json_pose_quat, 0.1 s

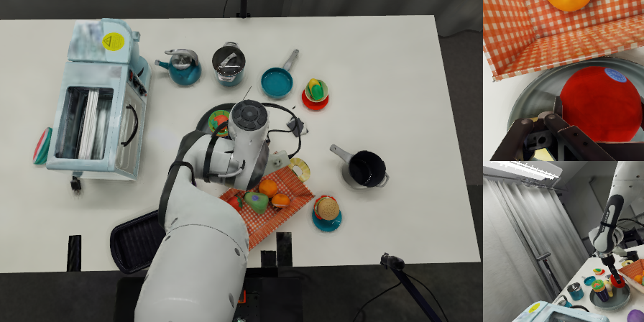R 578 -118 89, 0 1 -100, -42 91 1, 72. Camera 387 -101 920, 20 -1 -98, 0 -100 1
{"arm": {"position": [0.578, -0.118, 0.089], "rotation": [0.002, -0.215, 0.977, 0.004], "gripper": 0.072}}

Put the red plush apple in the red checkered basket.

{"arm": {"position": [0.576, -0.117, 0.092], "rotation": [0.000, -0.214, 0.977, 0.001], "gripper": 0.032}}
